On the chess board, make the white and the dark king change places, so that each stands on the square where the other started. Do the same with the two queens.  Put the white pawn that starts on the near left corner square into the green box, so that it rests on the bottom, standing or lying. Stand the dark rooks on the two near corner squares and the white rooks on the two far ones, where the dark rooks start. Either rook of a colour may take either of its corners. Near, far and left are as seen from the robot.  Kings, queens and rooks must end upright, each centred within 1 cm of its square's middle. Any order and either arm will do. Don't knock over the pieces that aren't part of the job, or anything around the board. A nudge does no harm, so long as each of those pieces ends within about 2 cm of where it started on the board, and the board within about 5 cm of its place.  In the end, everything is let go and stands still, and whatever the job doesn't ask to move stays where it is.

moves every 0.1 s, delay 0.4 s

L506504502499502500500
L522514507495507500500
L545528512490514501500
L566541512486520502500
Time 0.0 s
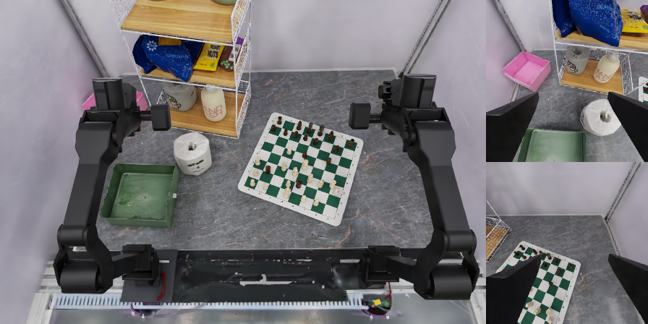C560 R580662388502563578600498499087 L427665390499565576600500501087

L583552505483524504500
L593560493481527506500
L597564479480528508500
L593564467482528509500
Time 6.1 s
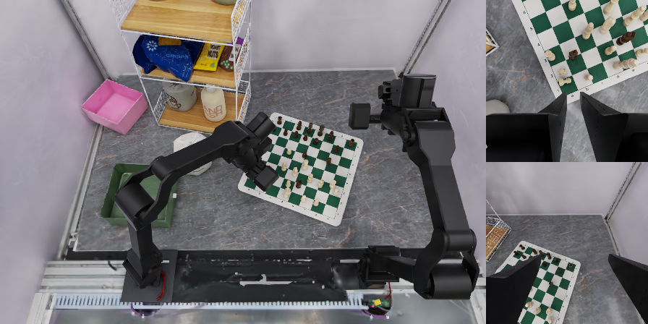C560 R580662388502563578600498499087 L500713369516597517571500429038

L501506502497497502500
L500505502498497502500
L500504502498498502500
L500505502498498501500
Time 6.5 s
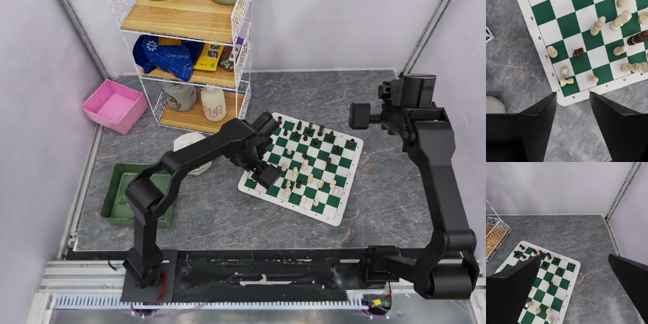C560 R580662388502563578600498499087 L500716370512598513575500434041

L500505503498497501500
L501505502498498502500
L500504502498498502500
L500504501498498502500
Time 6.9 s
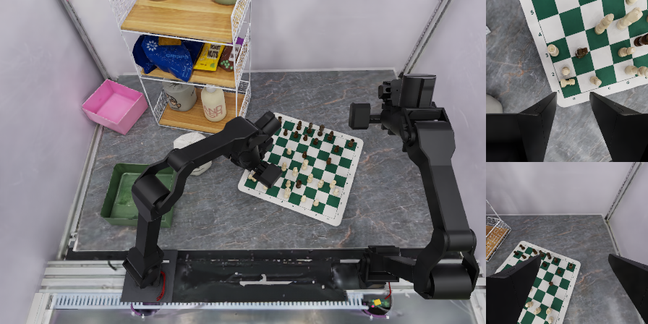C560 R580662388502563578600498499087 L500718371509599511577500436041

L500504502499497501500
L499504502499497501500
L499505502498498501500
L500504503498498501500
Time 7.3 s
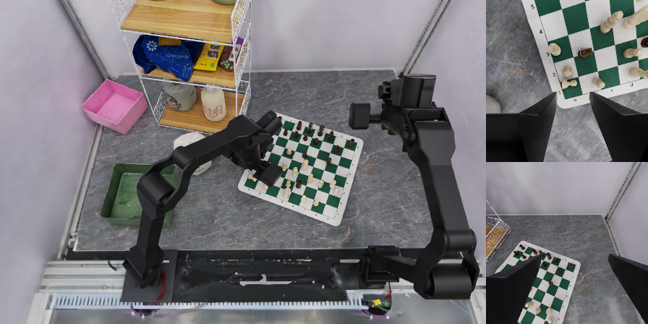C560 R580662388502563578600498499087 L500720372506599508579500438041

L500504502498498502500
L501504501498498502500
L500502501
hold
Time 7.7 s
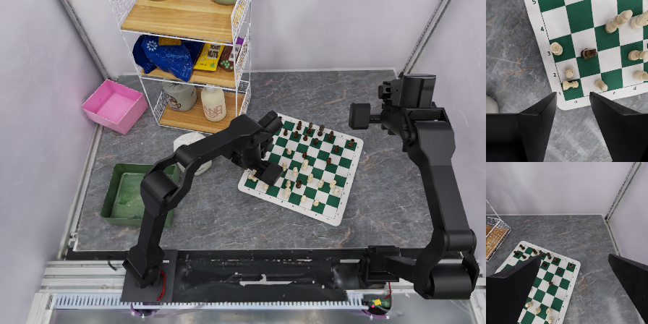C560 R580662388502563578600498499087 L500722372505600507580500440041

hold
hold
hold
hold
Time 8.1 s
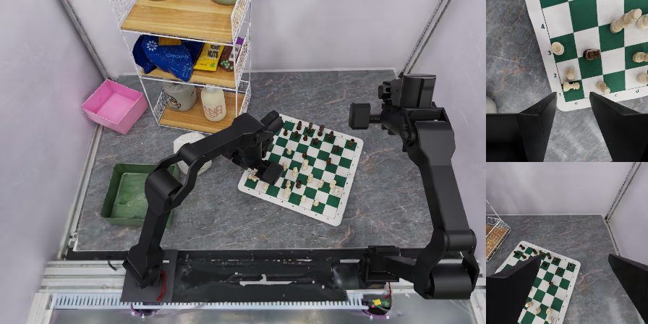C560 R580662388502563578600498499087 L500723373503600505582500442041

hold
L500506500
L500512500
L500515500
L500516500
L500516499
L499516500
L500512500
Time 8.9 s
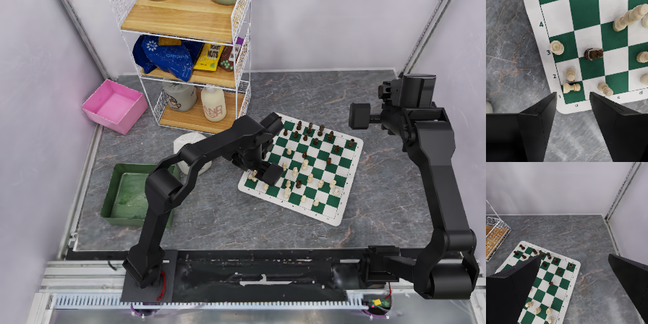C560 R580662388502563578600498499087 L500726373503600505582500442041

L500508500
L500505500
L500504500
L500503500500500500483
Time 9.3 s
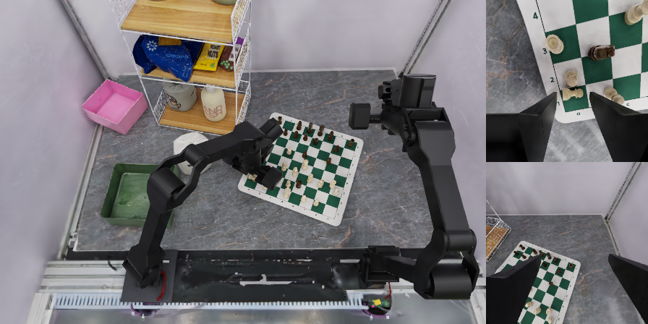C560 R580662388502563578600498499087 L500731373503600505582500442041

L500502500500500500483
L500501500500500500495
hold
hold
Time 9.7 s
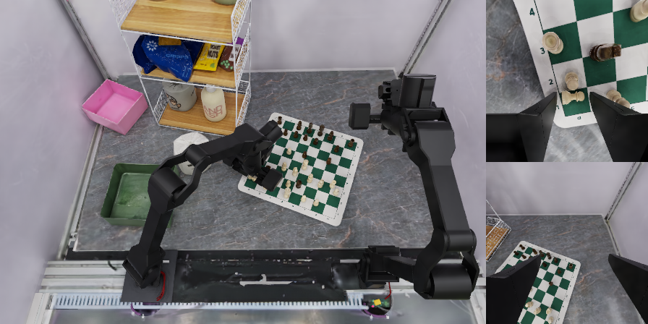C560 R580662388502563578600498499087 L500733373503600505582500442035

hold
L500496499
L499492500
L500487500
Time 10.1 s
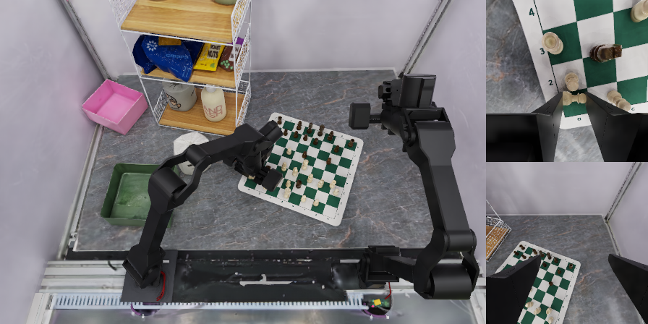C560 R580662388502563578600498499087 L500733373503600505582500442025

L500485500
L500485500
L500484500
L500484500
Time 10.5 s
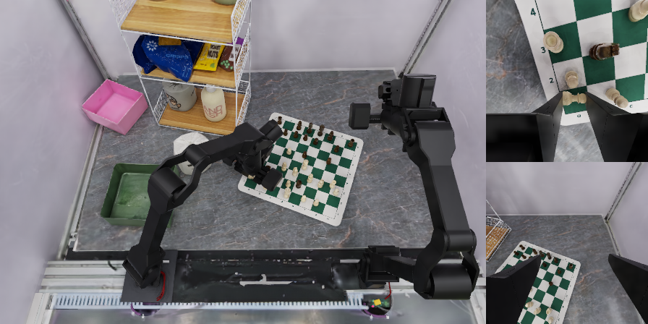C560 R580662388502563578600498499087 L500732372503600504582500442025

L500485500
L500486500
L500484500
L500484500
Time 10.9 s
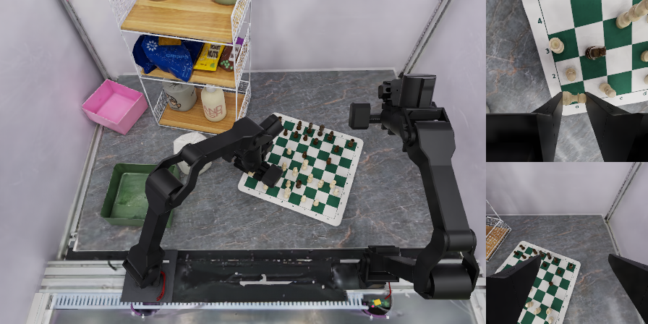C560 R580662388502563578600498499087 L500725372503600505582500442025

L500484500
L500484500
L500485500
L500485500
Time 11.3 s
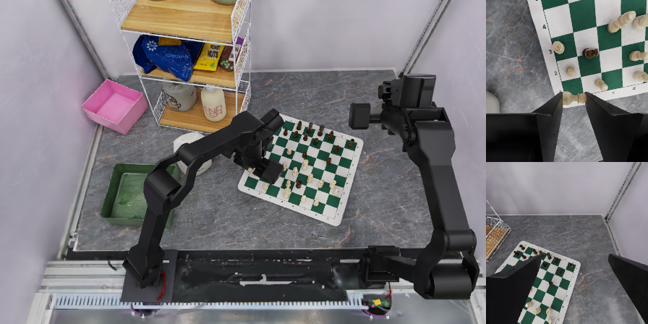C560 R580662388502563578600498499087 L500720372503600505582500442025

L500484500
L500484500
L499485500
L500484500
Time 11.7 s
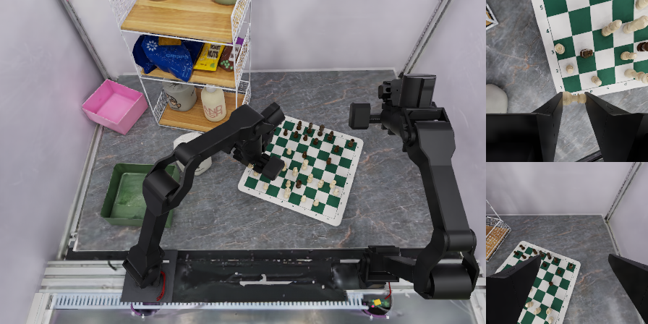C560 R580662388502563578600498499087 L500713372503600505582500442025

L499485500
L501491500
L500498500
hold
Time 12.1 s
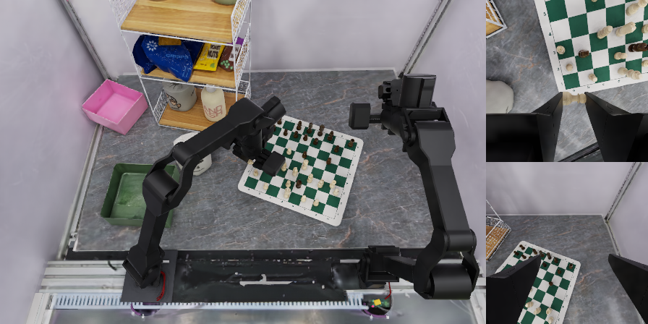C560 R580662388502563578600498499087 L500707372503600505582500442025

hold
hold
hold
L496499502500498500500
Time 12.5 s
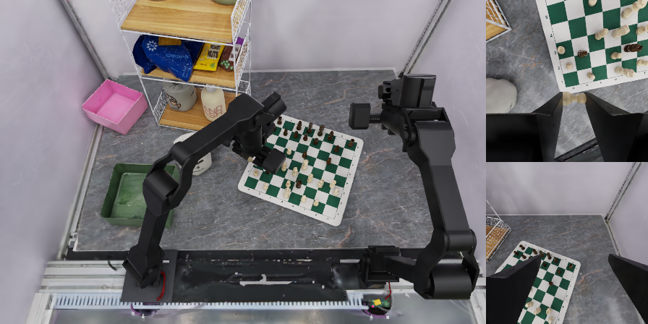C560 R580662388502563578600498499087 L500705372503600505582500442025

L481497507500494500500
L461496514500489500500
L441495517500484500500
L426495516500480500500
L416496509500476500500
L410499499500474500500
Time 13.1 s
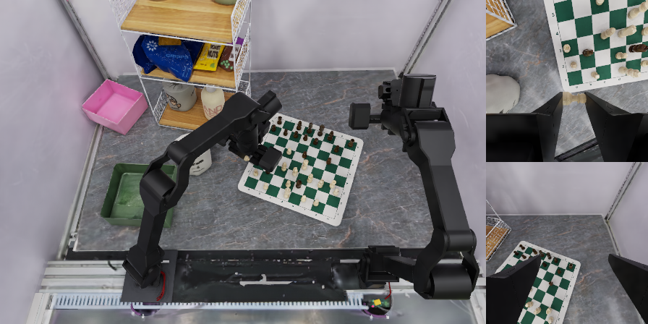C560 R580662388502563578600498499087 L493704375503600505586500449025

L409501488500473500500
L413504478500472500500
L422507470500473500500
L434510465500475500500
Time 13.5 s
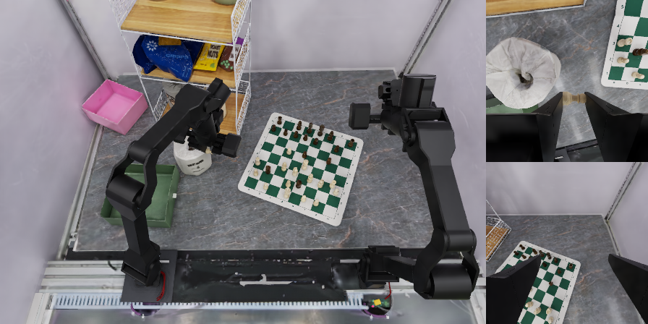C560 R580662388502563578600498499087 L460702379501600505598500478025

L446511464499477500500
L460511466499481500500
L472509474500486500500
L484506484500492500500
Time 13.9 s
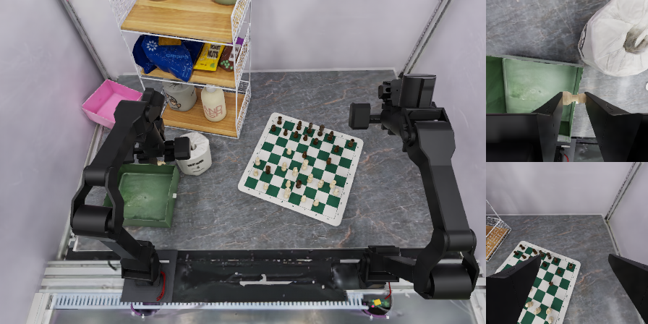C560 R580662388502563578600498499087 L428704367499600505599500515025

L494503493500497500500
L499501498
hold
hold
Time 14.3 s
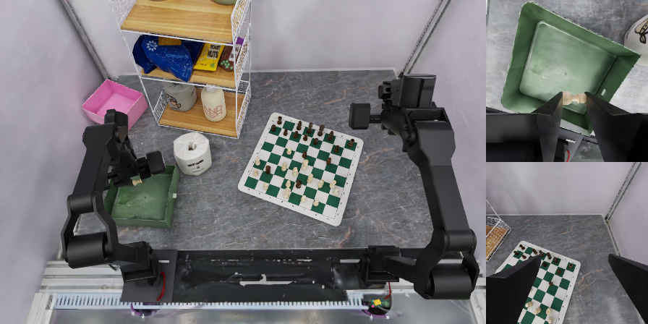C560 R580662388502563578600498499087 L417707357498600505594500534025

hold
hold
L500505501
L500512501
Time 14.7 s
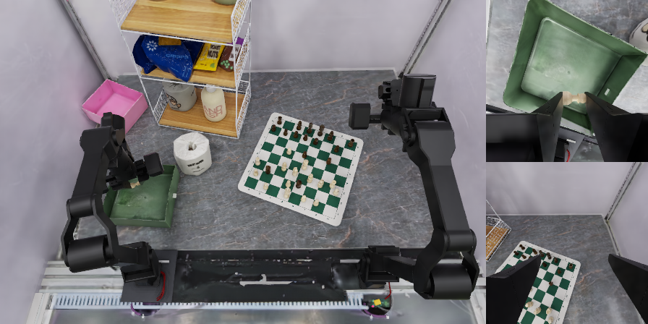C560 R580662388502563578600498499087 L416707356498600505593500536025

L500515501
L500516500
L500515500
L499515500
L499515500
L500513500
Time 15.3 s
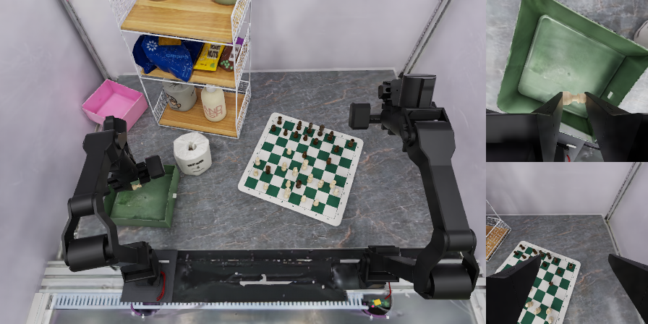C560 R580662388502563578600498499087 L416711356498600505593500536025

L500513501
L500515500
L500516500
L500515500
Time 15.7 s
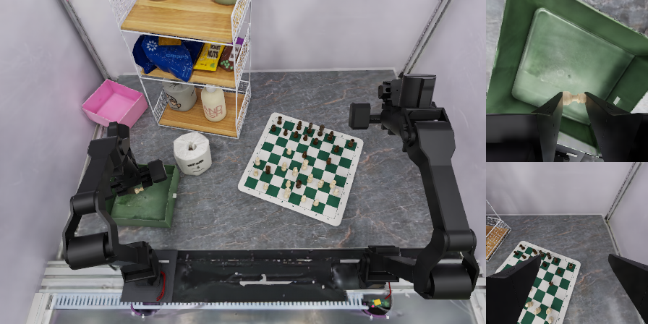C560 R580662388502563578600498499087 L416718356498600505593500536025

L500514501
L500513501
L500512500
L500511500
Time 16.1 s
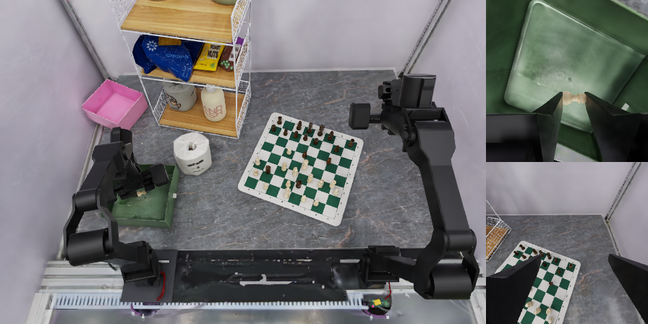C560 R580662388502563578600498499087 L416724356498600505593500536025

L500510500
L500506501
L500505500
L500505500
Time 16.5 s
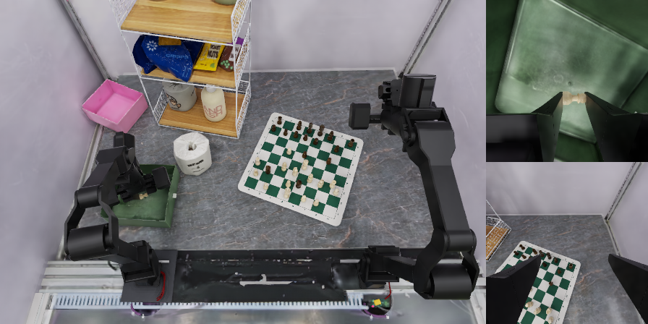C560 R580662388502563578600498499087 L416728356498600505593500536025

L499504500
L500503500
L500502500500499500515
L500501500500500500515
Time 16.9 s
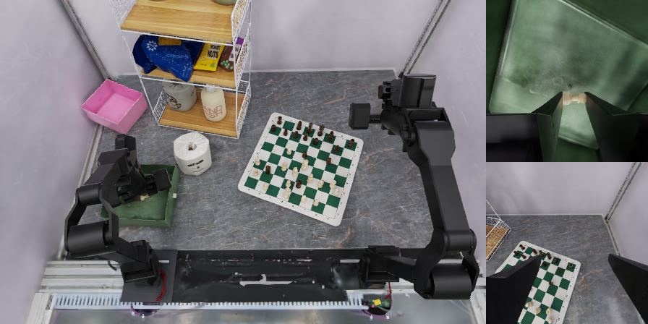C560 R580662388502563578600498499087 L416731356498600505593500536025

L500500500500500500508
hold
hold
hold
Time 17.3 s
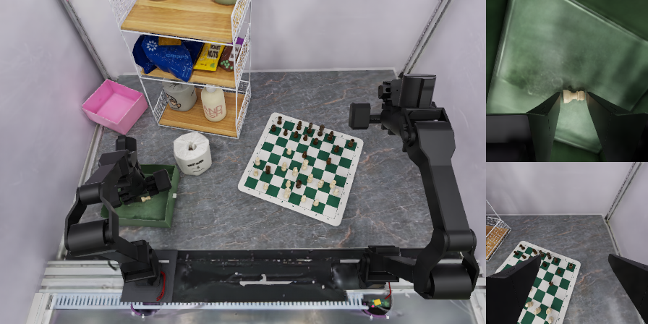C560 R580662388502563578600498499087 L416732356498600505593500536037

hold
L499496500
L500492500
L500488500
L500486500
L500487500
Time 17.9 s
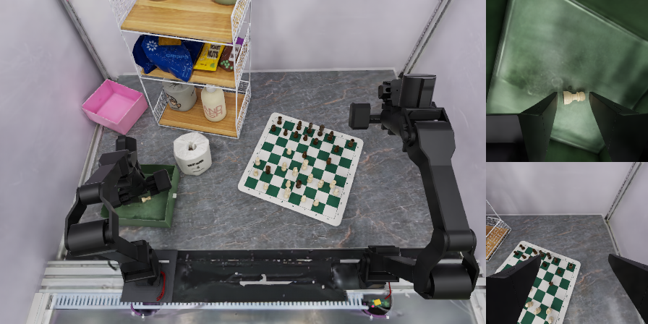C560 R580662388502563578600498499087 L416732356498600505593500536039

L500493500
L500497501
hold
hold
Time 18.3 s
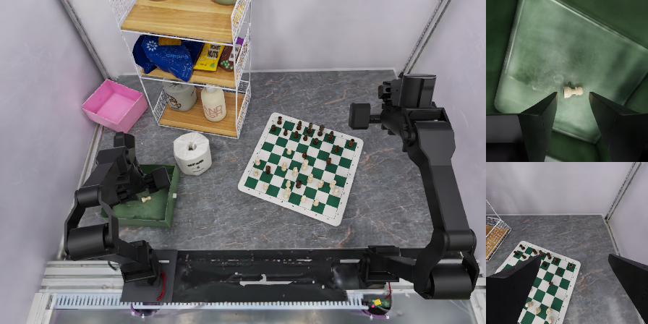C560 R580662388502563578600498499087 L416727356498600505593500536039

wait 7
L500491511505502501500
L503462540518508504500
L510423568534515507500
L519387577545520509500
L526369562547520509500
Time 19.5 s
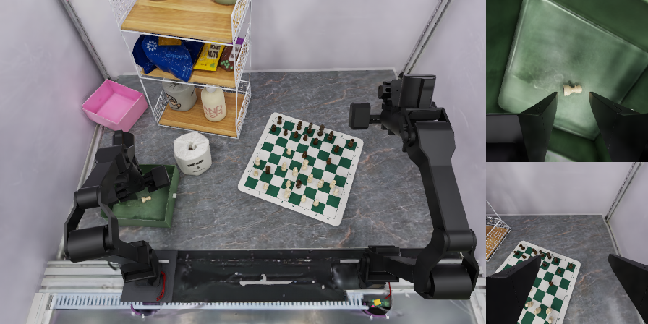C560 R580662388502563578600498499087 L416725357498600507593500536039

L526376537541516507500
L519414516527510504500
L508463504512504502500
L502493500
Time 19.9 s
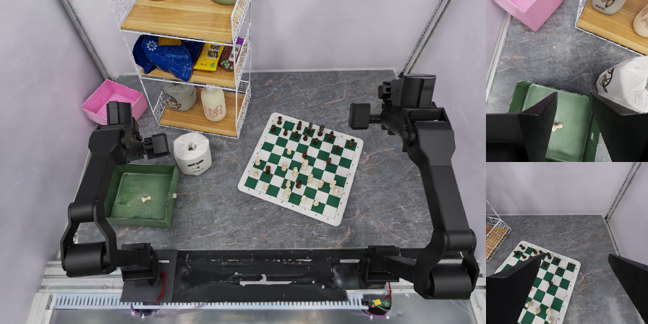C560 R580662388502563578600498499087 L422687385496581558599498511039

hold
hold
hold
R501505504498500500500
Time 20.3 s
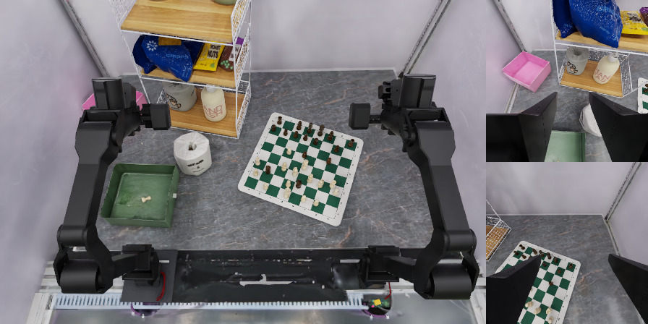C560 R580662388502563578600498499087 L427665390499564576600500502039

R501519513494500500500
R502538524487501501500
R503557530481501501500
R504568532479501501500
R503578528477500501500
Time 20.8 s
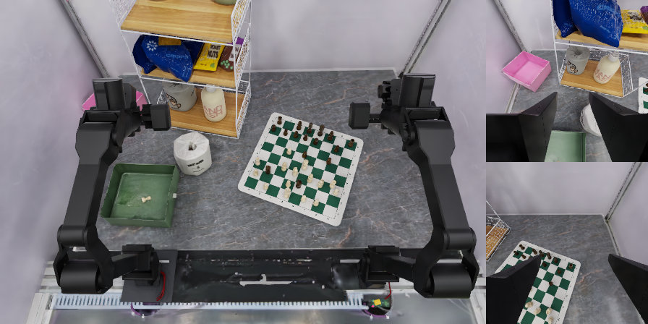C560 R580665390502565576600498499087 L427665390499564576600500502039

R503579523478501502500
R503573515480501502500
R502559508484501501500
R502537504490500501500
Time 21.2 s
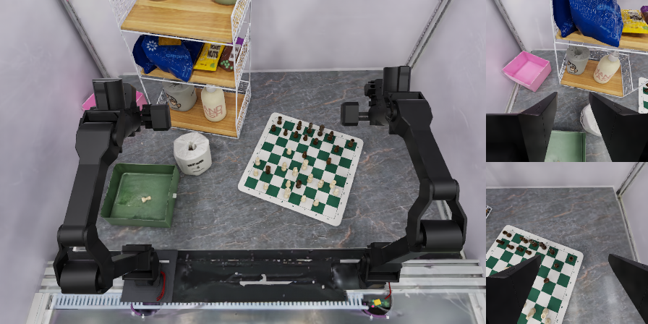C560 R581687400502582558600499498087 L427665390499565576600500502039

R501515501496500500500
R499503500
R499500500
hold
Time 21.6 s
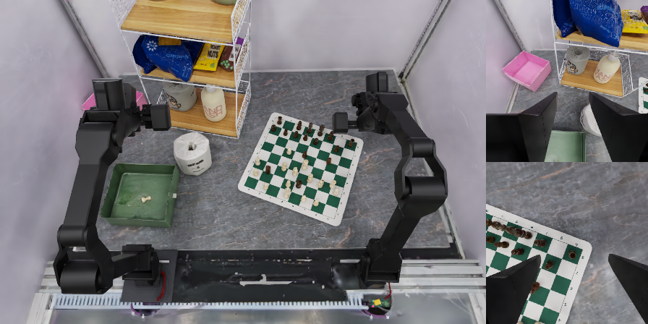C560 R582715406501594534600500497087 L427665390499565576600500502039

hold
hold
hold
R501507500500500500460
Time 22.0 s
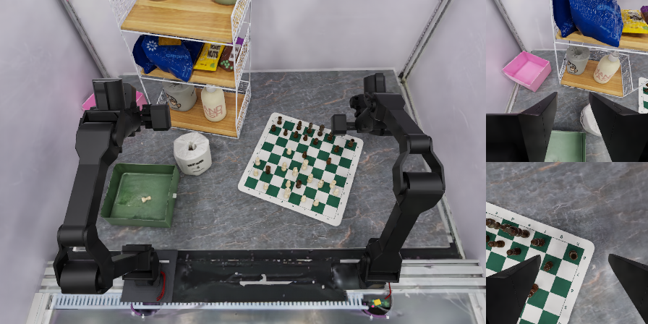C560 R582716406501594534600500497087 L427665390499565576600500502039

R501513499500500500460
R501516499500500500460
R501515499500501500476
R501514499
R501514499
R501514500
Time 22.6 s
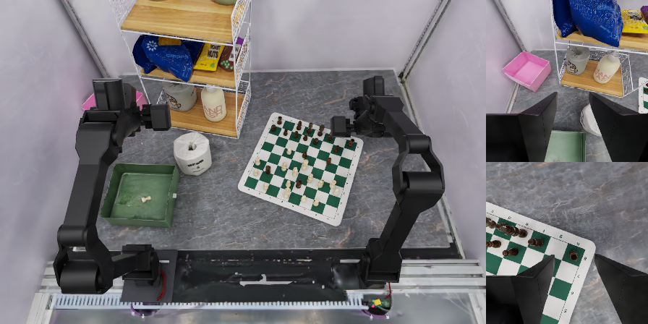C560 R582719406501594534600500497040 L427665390499565576600500502039

R501514501
R500511501
R500508500
R500505500
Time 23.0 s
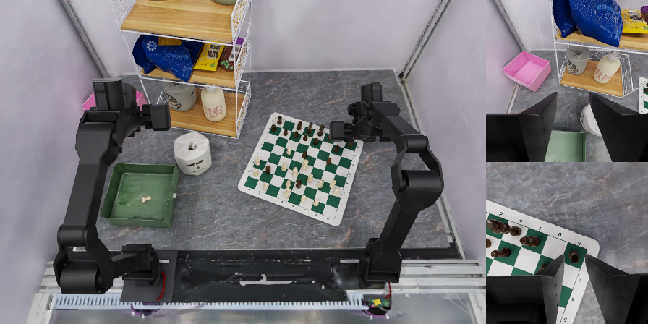C560 R582725406501594534600500497026 L427665390499565576600500502039

R500504500500500500491
R500504500500500500491
R500503500500500500488
R500502500500500500492
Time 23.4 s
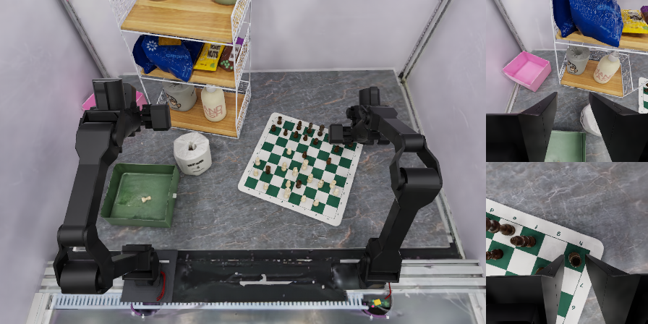C560 R582728406501594534600500497026 L427665390499565576600500502039

hold
hold
hold
hold
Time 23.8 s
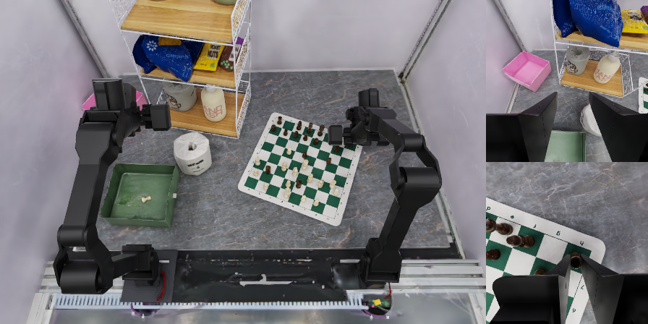C560 R582729406501594534600500497011 L427665390499565576600500502039

R500496500
R500492500
R500487500
R501484501
R500485500
R500484500
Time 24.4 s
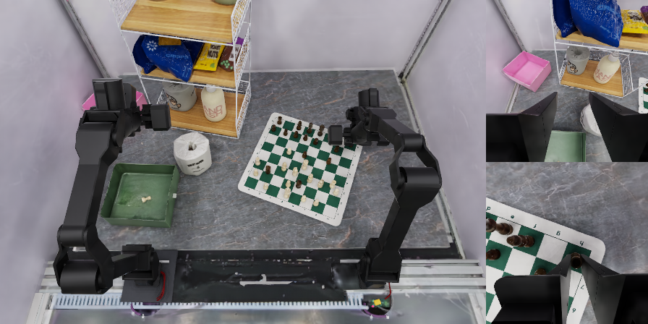C560 R582728406501594534600500497010 L427665390499564576600500502039

R500486500
R501493500
R501498501
hold
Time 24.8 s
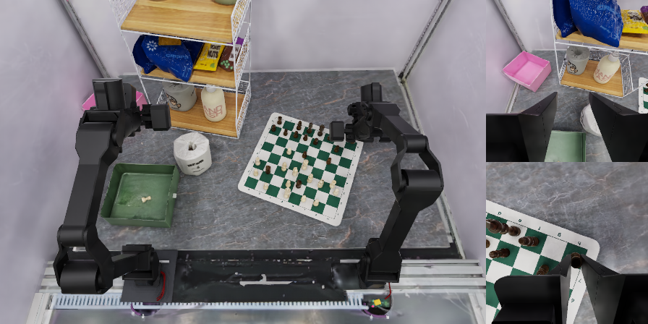C560 R582723406501594534600500497010 L427665390499564576600500502039

hold
hold
hold
hold
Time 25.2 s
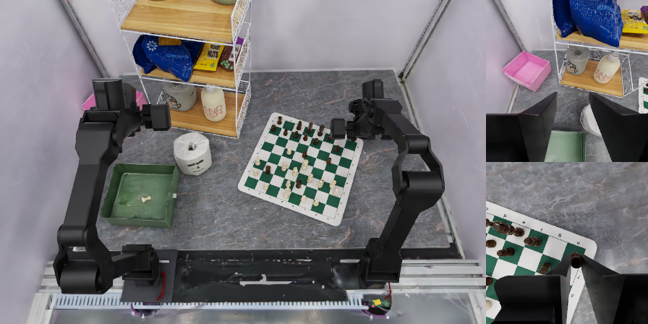C560 R582721406501594534600500497010 L427665390499565576600500502039

hold
R497499496500499500500
R487495486500496500500
R475492472499493500500
R466490458500490500500
R463492445500488500500
R463496436500487500500
R466501431499485500500
R472507429499485500500
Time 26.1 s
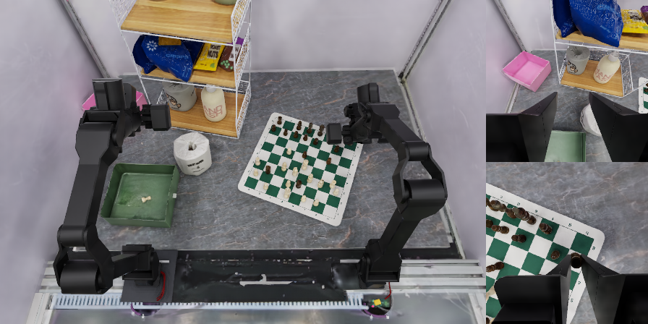C560 R576718398499594534600500503010 L427665390499565576600500502039

R479513432500486500500
R486517439500487500500
R493518450500489500500
R496516463500492500500
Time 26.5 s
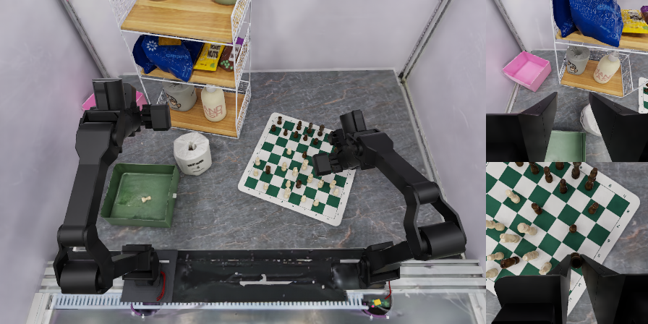C560 R561717369492594532597500524010 L427665390499565576600500502039

R498511478500495500500
R499505491
R500501498
hold
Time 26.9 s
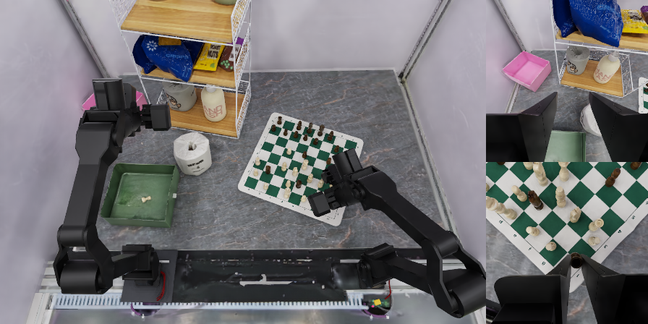C560 R557723348487594531592500539010 L427665390499565576600500502039

hold
hold
hold
hold
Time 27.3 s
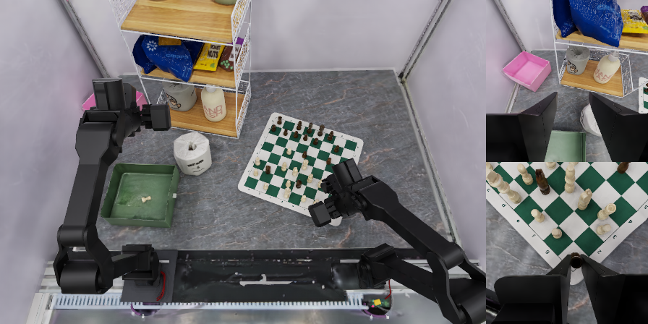C560 R557724346486594531591500541010 L427665390499565576600500502039

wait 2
R500504500
R501509500
R501512499
R500507500
R500505500
R500505500
R500505500
R499503500
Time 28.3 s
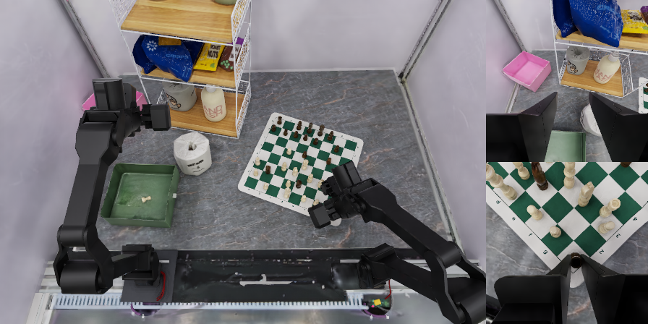C560 R557728346486594531591500540010 L427665390499564576600500502039

R500502499500500500517
R500501499500500499517
R500501500499500499512
hold
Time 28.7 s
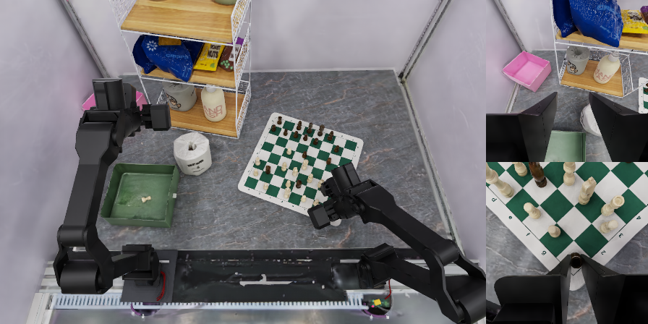C560 R557729346486594531591500540010 L427665390499564576600500502039

hold
hold
hold
R500496500
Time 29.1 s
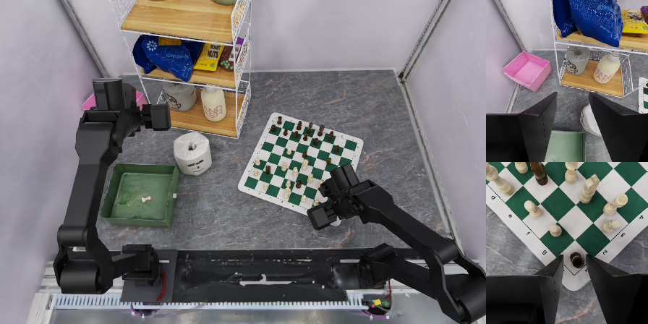C560 R557730346487594530591500541028 L427665390499564576600500502039

R500492499
R500487500
R500486500
R500485500
R500487500
